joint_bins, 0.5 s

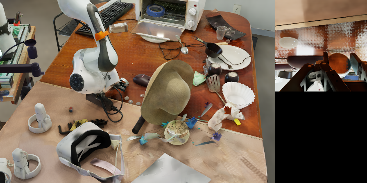R joints -15 57 -21 -104 94 109 -155, 567 -174 18, 51 64 -57, -78 63 1, 43. Camera 560 -1400 1009, 5 76 -65, 100 -6 0

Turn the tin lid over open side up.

128 128 128 128 127 128 129 185
